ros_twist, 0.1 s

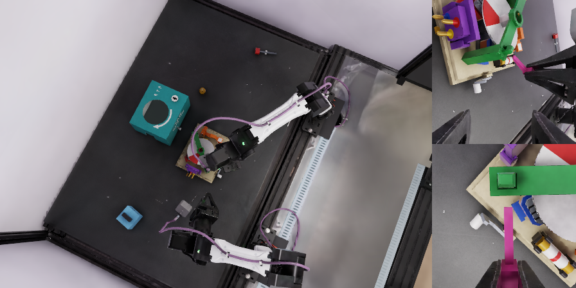R 261 70 113, 19 18 -96, 69 -72 1, 9. L 253 217 154, 30 -82 -49, -20 -56 81, 40. Camera 192 275 1369, 9 -20 -98, -90 -43 0

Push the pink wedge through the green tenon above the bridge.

right_twist: {linear: {x: 0.017, y: 0.006, z: -0.003}, angular: {x: 0.00, y: 0.00, z: 0.00}}
right_gripper: {position: 0.000}
left_twist: {linear: {x: 0.000, y: 0.000, z: 0.000}, angular: {x: 0.00, y: 0.00, z: 0.00}}
left_gripper: {position: 0.040}
